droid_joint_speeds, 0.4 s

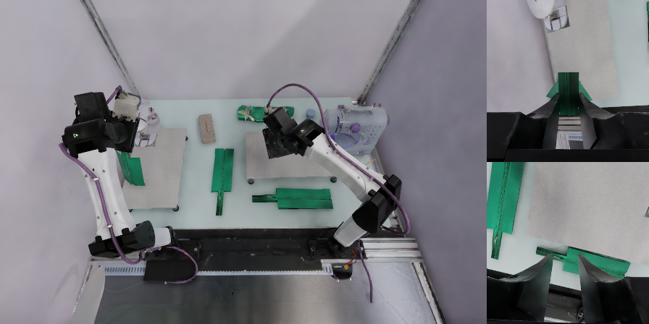R joints 41 91 93 -60 15 22, 294 -81 230, 55 15 -82, 27 -96 1, 36. L joints 16 76 108 -81 4 31, 255 391 355, 65 11 -75, -16 -95 -28, 25. Camera -183 19 958, 51 2 -86, 0 -100 -2

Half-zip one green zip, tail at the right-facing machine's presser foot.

[0.00, 0.00, 0.00, 0.00, 0.00, 0.00, 0.58, 0.65, 0.10, 0.09, -0.15, 0.46, 0.11, 0.85]
